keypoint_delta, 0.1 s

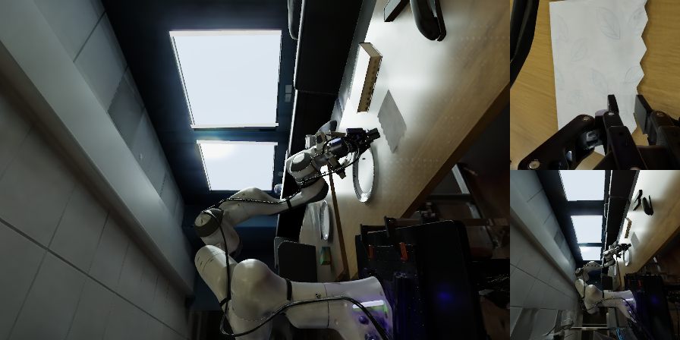R 1057 408 -178, -43 84 -32, 66 54 52, 24. Camera 442, 100 -2 -5, 2 100 0

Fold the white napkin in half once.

R513441514473476478525521521
